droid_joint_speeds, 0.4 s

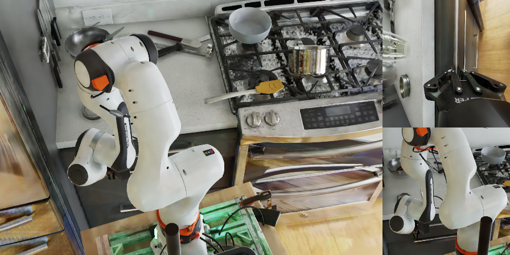R joints 10 42 18 -138 -117 126 63, 423 113 -82, 58 -40 -71, -74 12 -66, 14. Camera -626 161 1381, 59 -19 -78, -30 -95 0

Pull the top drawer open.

[-0.03, -0.10, 0.11, -0.19, 0.17, 0.14, -0.09, 1.00]
